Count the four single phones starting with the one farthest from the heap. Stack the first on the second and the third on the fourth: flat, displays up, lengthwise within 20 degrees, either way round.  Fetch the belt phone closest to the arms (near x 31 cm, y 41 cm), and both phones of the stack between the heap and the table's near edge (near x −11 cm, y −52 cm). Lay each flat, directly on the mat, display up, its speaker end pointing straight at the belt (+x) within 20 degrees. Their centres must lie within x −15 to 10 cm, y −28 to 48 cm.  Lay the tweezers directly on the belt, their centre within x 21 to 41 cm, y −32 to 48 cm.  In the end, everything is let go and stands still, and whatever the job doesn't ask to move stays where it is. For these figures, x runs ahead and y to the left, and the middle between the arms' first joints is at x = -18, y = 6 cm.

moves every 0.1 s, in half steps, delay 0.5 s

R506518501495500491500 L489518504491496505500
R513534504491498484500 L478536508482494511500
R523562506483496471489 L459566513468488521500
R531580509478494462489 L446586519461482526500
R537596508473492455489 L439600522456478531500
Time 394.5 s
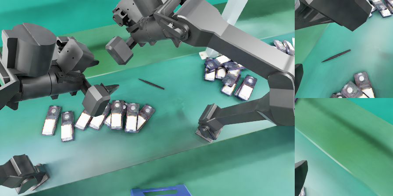C565 R474603347438563546558498581086 L471599313562562549561502421086

R541604509472492452495 L435604523454476533500
R541606509470492452489 L433608523453474536500
R541606511470490452494 L433606523457472537500
R539596511471492456492 L439598522463472536500
R535586508474492461500 L442590520466474535500
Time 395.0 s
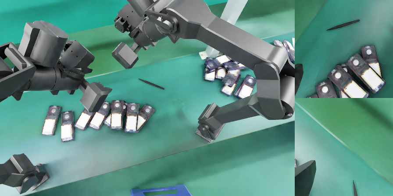C565 R481619349457584533555496583070 L461616316544583536570494429086

R525562506480494472495 L457566515475482526500
R517544505485496481500 L468546511484486520500
R508520503493498491500 L485522505494494511500
R502506500 L496508501
hold
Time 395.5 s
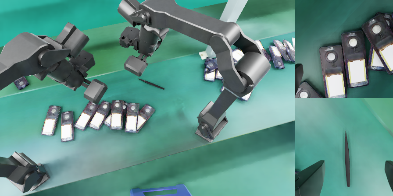C565 R492644350491599507547498588051 L444642322510599508586496450086

hold
hold
hold
R501516496500498500494 L491516480500506500493
R501534494500498500494 L483530458500512500493
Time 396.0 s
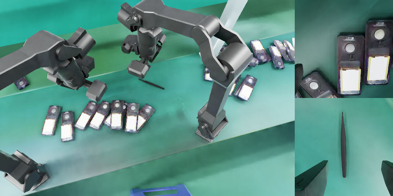C565 R494650351500600501545500589049 L440648323501600502589500455086

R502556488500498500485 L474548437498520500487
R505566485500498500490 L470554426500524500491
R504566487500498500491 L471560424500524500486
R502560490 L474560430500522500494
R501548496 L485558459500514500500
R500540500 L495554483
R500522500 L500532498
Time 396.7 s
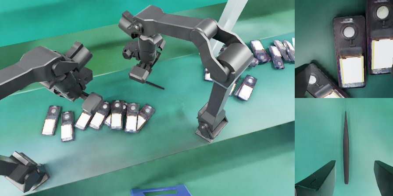C565 R495659348500600501544499590027 L436657311501600501583500445064

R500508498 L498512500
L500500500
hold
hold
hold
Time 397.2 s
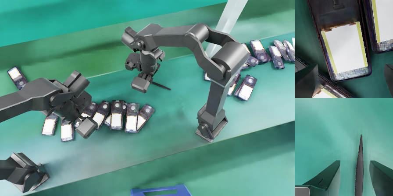C565 R495670347499600501543499590026 L433669302501600502577500436059

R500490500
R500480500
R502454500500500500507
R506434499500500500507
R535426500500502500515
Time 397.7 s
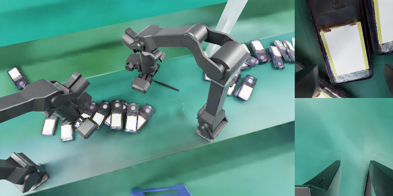C565 R496670347500600501543499590026 L432669302501600501577500437059

R564432495500502500510
R562452497500502500511
R547468496
R523486496
R506494499
